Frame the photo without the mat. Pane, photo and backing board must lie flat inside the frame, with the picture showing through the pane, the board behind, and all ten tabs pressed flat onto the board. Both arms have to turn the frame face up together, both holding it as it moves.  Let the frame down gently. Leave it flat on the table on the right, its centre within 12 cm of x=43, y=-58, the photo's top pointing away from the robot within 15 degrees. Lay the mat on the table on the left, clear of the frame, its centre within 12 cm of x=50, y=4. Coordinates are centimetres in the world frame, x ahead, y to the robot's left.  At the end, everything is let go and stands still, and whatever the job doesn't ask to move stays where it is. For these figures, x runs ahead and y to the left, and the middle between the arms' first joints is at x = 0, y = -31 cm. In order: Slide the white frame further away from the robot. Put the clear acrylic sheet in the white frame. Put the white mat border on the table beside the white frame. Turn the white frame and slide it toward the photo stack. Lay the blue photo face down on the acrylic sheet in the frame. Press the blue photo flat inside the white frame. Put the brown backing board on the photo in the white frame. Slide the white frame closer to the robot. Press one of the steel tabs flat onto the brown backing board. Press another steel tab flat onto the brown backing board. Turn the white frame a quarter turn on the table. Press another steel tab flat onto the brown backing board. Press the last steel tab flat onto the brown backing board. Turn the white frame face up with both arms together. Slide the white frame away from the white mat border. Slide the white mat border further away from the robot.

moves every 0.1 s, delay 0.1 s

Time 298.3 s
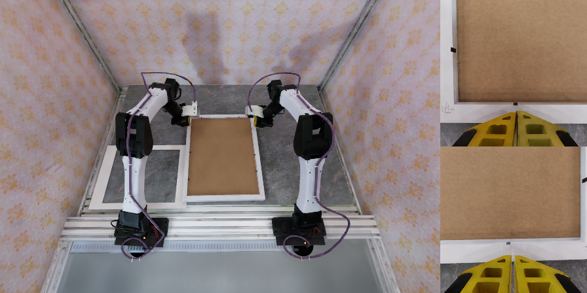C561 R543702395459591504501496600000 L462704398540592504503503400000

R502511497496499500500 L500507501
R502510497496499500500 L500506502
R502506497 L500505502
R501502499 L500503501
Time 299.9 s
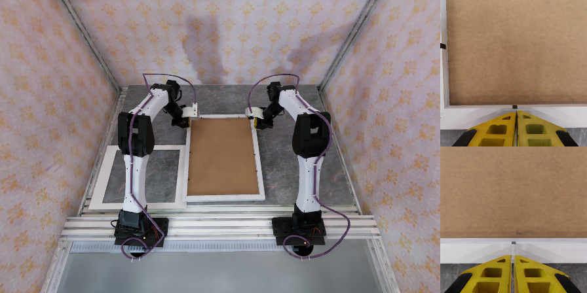C561 R544705394460591499500501600000 L462707398539592501502500400000

R497515500 L501511501
R497512500 L500510500
R497507503 L500509500
R497507502 L501509500
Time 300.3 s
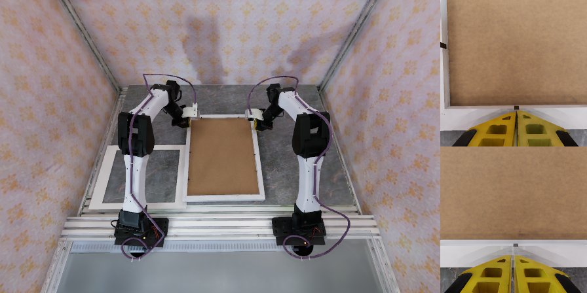C561 R544707394460591499500500600000 L462707399540592501502500400000

R497507501 L501509500
R497507500 L501509499
R498505501 L501509499
R499504501 L500508499
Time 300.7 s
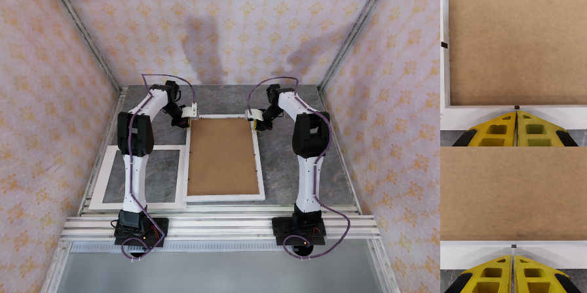C561 R544708394459591500500500600000 L461707399542591501503500400000

R499504500 L499508499
R500504499 L500507499
R500503499 L499507499
R500503499 L499507499
